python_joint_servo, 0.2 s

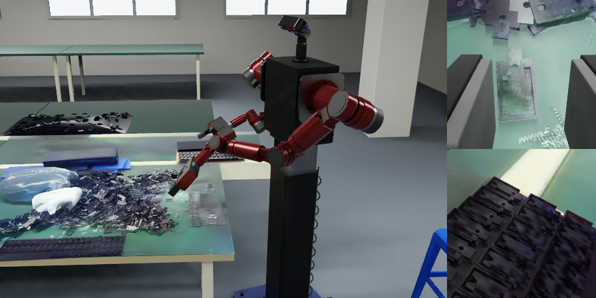R joints 51 -91 77 115 -49 -15 -154, 280 -428 94, 91 2 -41, 14 -95 28, 78. L joints -116 -125 141 -44 25 57 -46, 549 -18 42, 59 -25 -77, -38 -92 1, 24. Camera 953 1674 855, -33 -88 -34, -94 35 0
right.servo_j([0.890, -1.585, 1.341, 2.012, -0.858, -0.259, -2.694])
right.gripper.move(0.078)
left.servo_j([-2.031, -2.188, 2.464, -0.776, 0.444, 0.987, -0.802])
left.gripper.move(0.024)

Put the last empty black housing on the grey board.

left.servo_j([-2.071, -2.178, 2.497, -0.688, 0.422, 0.930, -0.850])
